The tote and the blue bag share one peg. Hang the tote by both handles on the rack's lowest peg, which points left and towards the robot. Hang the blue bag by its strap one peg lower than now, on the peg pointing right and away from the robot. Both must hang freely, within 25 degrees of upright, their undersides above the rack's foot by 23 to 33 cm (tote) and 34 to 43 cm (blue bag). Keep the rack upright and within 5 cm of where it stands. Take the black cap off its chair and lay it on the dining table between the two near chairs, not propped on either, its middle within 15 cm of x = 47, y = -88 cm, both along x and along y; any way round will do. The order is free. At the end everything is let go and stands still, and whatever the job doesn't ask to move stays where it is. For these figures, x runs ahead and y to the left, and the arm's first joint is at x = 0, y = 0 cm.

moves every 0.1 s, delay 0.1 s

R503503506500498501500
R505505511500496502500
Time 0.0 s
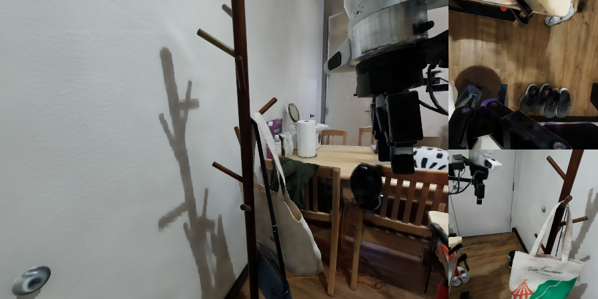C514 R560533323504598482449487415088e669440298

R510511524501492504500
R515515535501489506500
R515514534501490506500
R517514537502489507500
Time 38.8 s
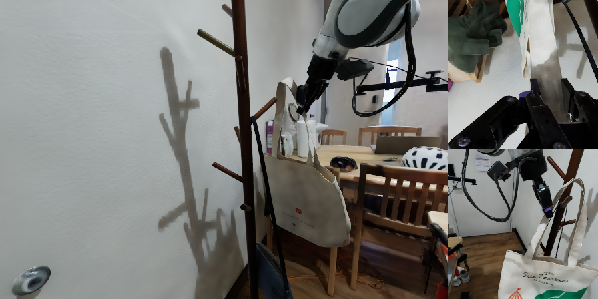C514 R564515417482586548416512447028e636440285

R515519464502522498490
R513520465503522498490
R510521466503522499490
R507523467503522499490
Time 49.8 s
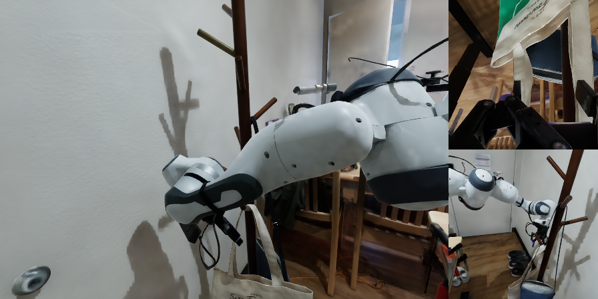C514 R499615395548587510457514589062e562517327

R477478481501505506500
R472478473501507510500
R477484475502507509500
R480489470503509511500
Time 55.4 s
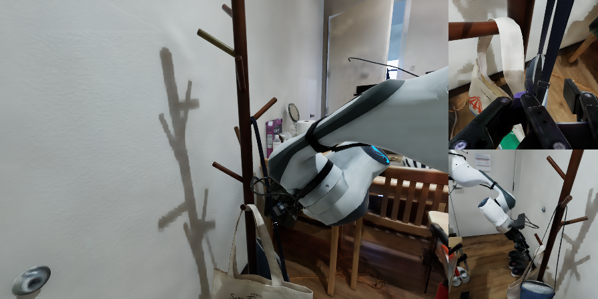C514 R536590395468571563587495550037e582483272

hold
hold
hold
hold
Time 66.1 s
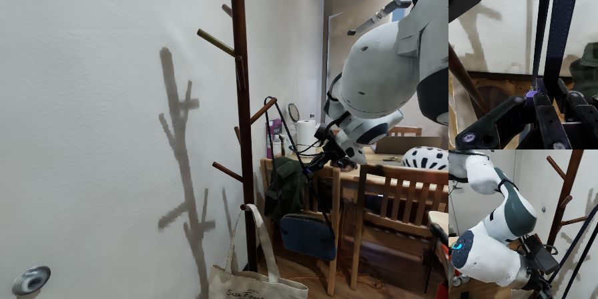C514 R574578439442569544554492584015e567486309

R478520527497482499490
R472519526497480499490e498516554
R473516520496482499490
R468515520496482499490
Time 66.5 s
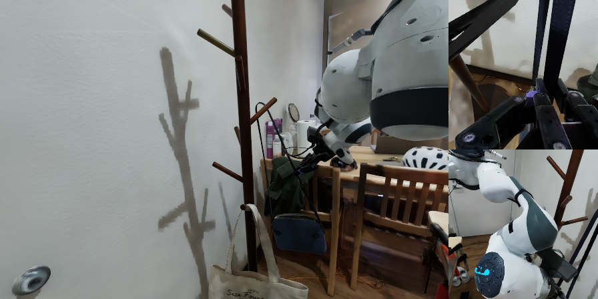C514 R568583447436569533538491592015e565491323

R464513520496481500490
R466512516496483500490
R463511513496483500490
R465510510496484500490
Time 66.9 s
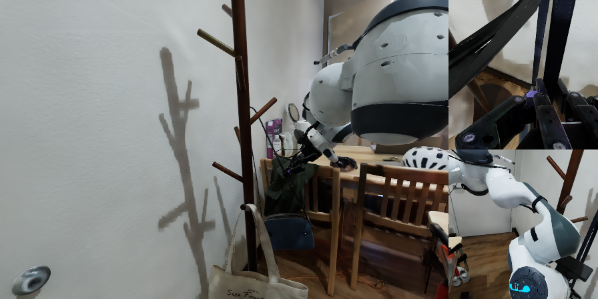C514 R558585454432570522522491597015e565495333

R466509507496485500490
R475507504496489500490
R479505502496491500490
R482503500496492500490
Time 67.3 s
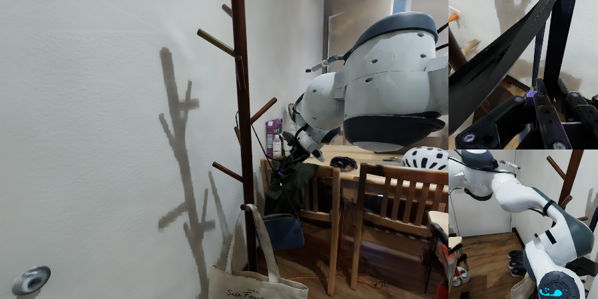C514 R549588456430570514510490599015e565499338

R483502498495492500490
R484501498495493501490
R487500498495494501490
R490500498496496501490
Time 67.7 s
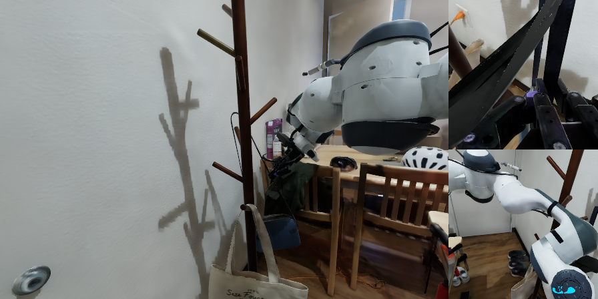C514 R544588457430571510504490599015e565501340

R491499497496496501490
R491499497496496501490
R490499496495496501490
R492499497495496501490
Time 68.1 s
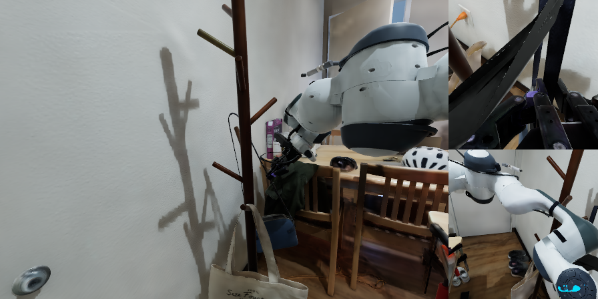C514 R541589457430571508501490600015e566502340

R495499497495497501490
R497498497495498501490
R498498497495498501490
R499498497495498501490
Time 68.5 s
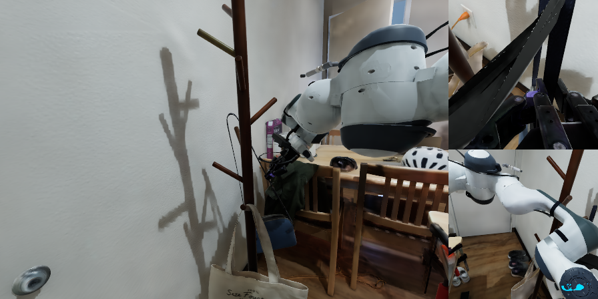C514 R540589457430571507500490600015e566502341

R499498497495498501490
R499497498496499502490
R498497499497500502490
R497497499
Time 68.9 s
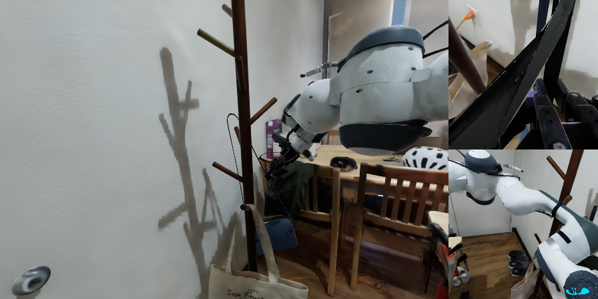C514 R540589457430571503497493600015e566502343

R497497498
R497496497
R498496498
R499497498
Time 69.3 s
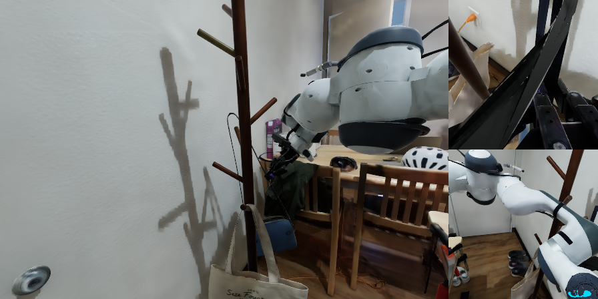C514 R540589457429571502497494600015e567502343

hold
hold
R502502500
R503502500
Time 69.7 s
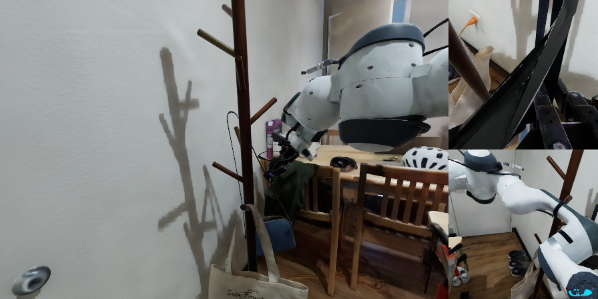C514 R539588456429570502497495600015e567501343

R502501500
hold
hold
hold
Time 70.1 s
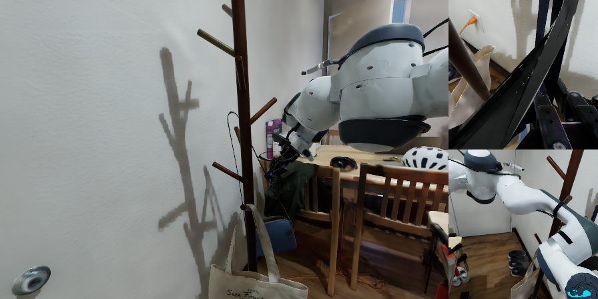C514 R540588456429570502498495600015e567501343

hold
R501502497
R502505494501499499490
R503512487501497499490
R504518480501495499490
R504525473501493500490
R505530470501491500490
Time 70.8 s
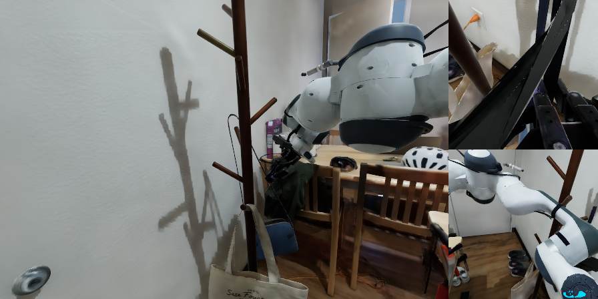C514 R540591453429571501497496600015e566501342

R502533470501491502490
R500534472501491503490
R496533476501493504490
R494533479501493504490
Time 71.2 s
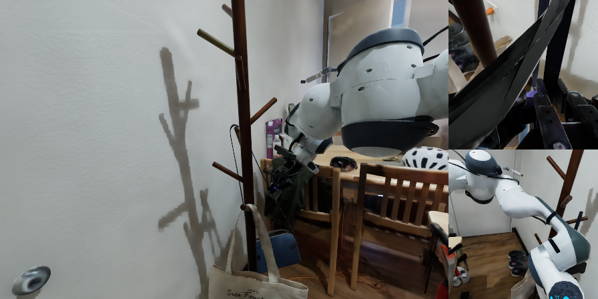C514 R540601444429570495490496599015e566503341

R491531483501494505490
R489530486501495505490
R492522493501496504490
R491519496501497504490
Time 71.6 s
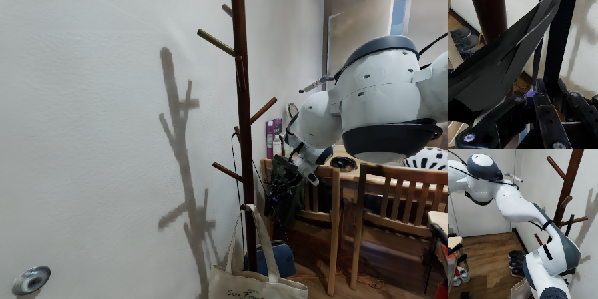C514 R536609438426567492486497599015e565505340

R490518498502497504490
R489517499502497505490
R493516500502497503490
R495516501501498503490
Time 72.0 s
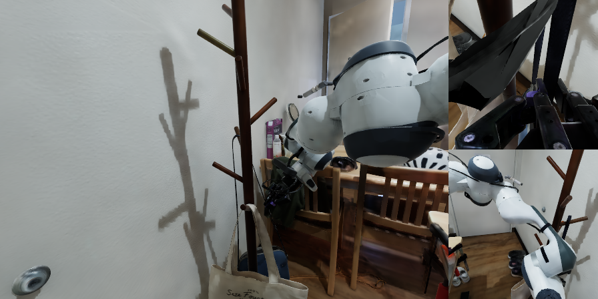C514 R533612435424564491486496599015e565507340

R496515503501498502490
R496515503501498503490
R495516503502498503490
R497515504502498502490
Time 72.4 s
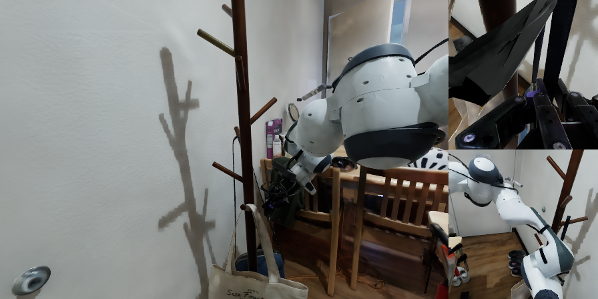C514 R531614434422562491486497599015e565507340

R497515504502498502490
R497515504502498502490
R498514505502498501490
R500513505
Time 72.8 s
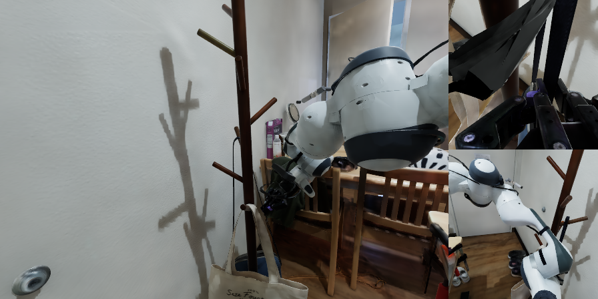C514 R529615433421561491486496599015e565508340

R502512506
R502511507
R502511507
R502511507
R503510506
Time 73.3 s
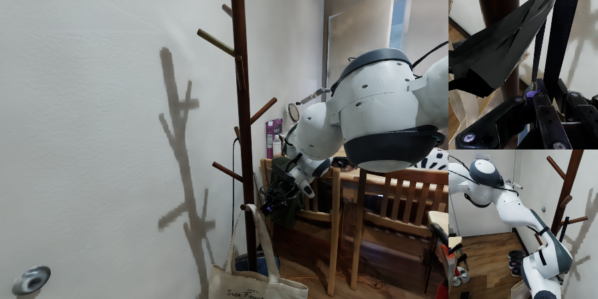C514 R529616433421561491485496599015e565509340

R502508504
R501504501
hold
R499498498
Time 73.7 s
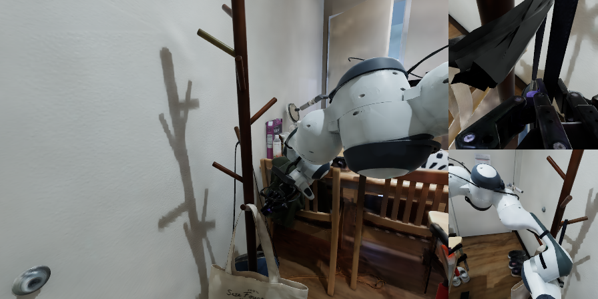C514 R529619435421561491484494599015e565512341

R500497498
R501497499
R501497499
R501497499499500501529
R501497499499500501529
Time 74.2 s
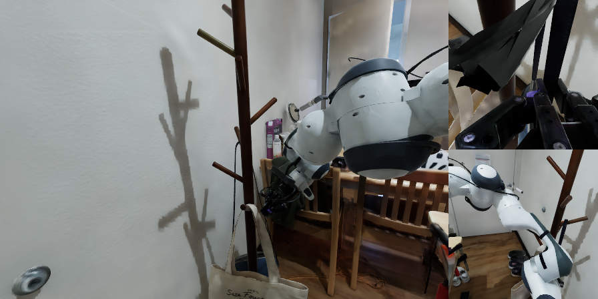C514 R529619435421561491484494599015e565513342

R501498499499500500528
R502499501500501499520
R502501500500501499511
R502502499
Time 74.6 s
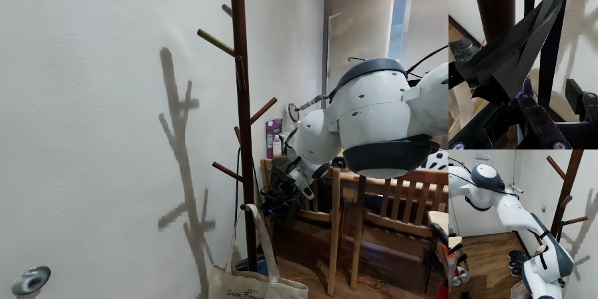C514 R529618435421560490483494598043e565512342

R502502499
R502502499
R501502499
R501502499
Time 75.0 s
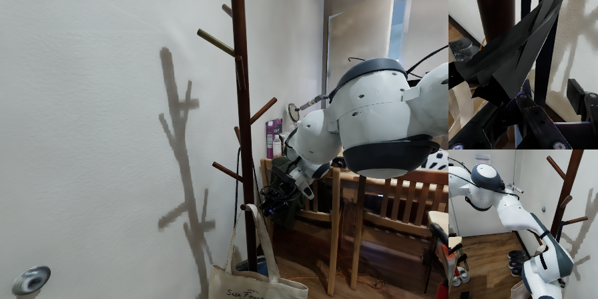C514 R529618435421560490484494598044e565512342

R500501499
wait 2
R503500499
R507498500
R516495501
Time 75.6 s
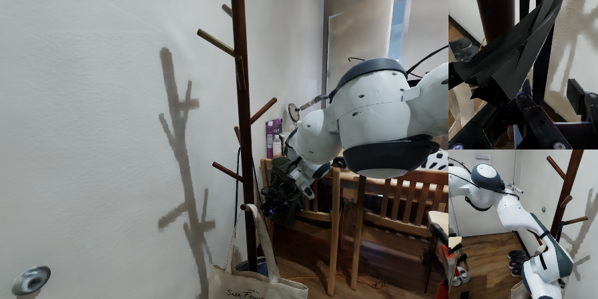C514 R530618435421560490484495599044e565512342

R522491502
R521490502
R520488502
R518487501500497502500
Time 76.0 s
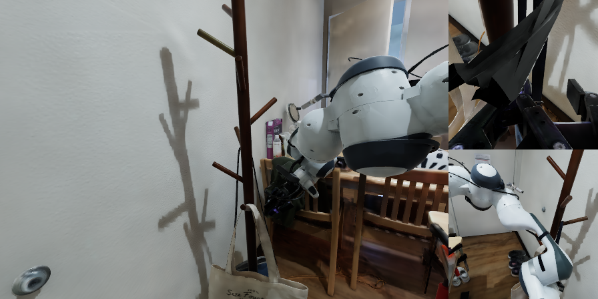C514 R535618436422562492487496599044e565512342

R517488500501497502500
R515488500501496502500
R513489500501496502500
R509490500501496503500
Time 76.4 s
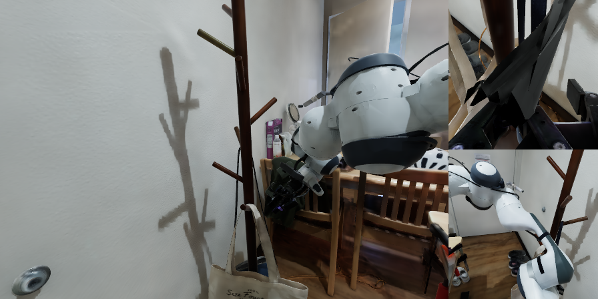C514 R539616436422562492487496599044e565511343

R508491500501496503500
R509491500501496502500e501503504
R510491500501496502500e501503503
R508492500502496502500
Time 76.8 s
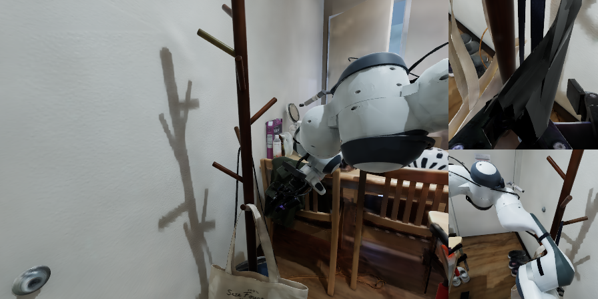C514 R541615436422562492487496599044e566510344

R506494499502496502500
R504496499501496501500
R503496499501496501500
R503496499501496501500
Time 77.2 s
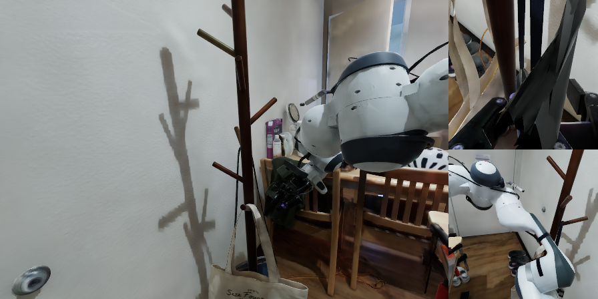C514 R542614436421561492487496599044e566510344

R503496499501496501500
R503498500501497501500
R503500501
R503502501
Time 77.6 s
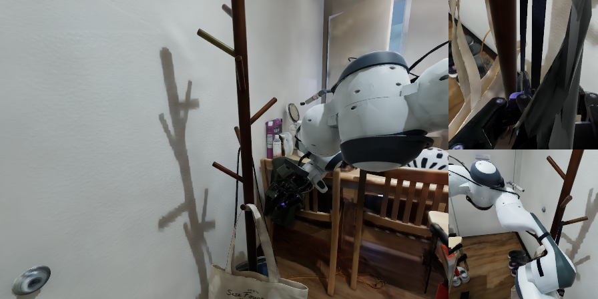C514 R543612436421560491485495599044e566510344

R502503500
R500503500
R499502500
R498501501
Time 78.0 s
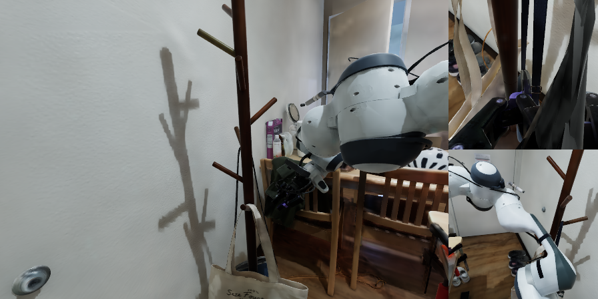C514 R544613436421560490484495599044e566511344

R498500501
R498500501
R498500501
hold
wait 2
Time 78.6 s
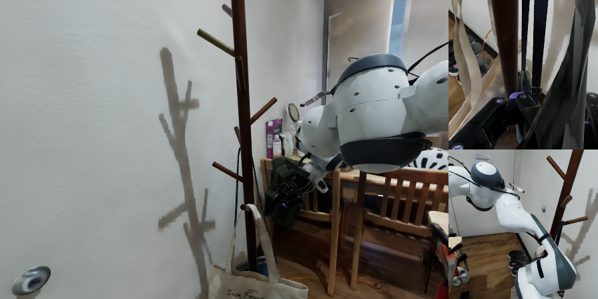C514 R543613436421560490484495599044e566511344

hold
hold
hold
hold
